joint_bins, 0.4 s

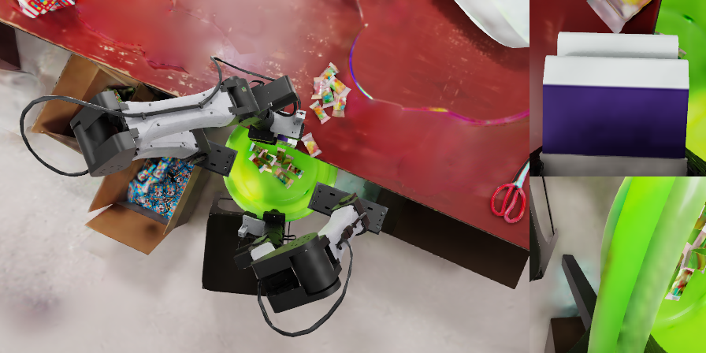R joints 136 123 41 -23 21 34, -98 -45 -102, 42 10 -90, 87 23 43, 15. L joints -47 68 36 -43 11 34, 128 42 63, 2 -31 -95, -99 -13 2, 61. Camera -13 -4 865, 2 3 -100, 36 -93 -2

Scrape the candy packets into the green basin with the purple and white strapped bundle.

128 128 128 128 129 128 0 202 183 182 108 144 211 136
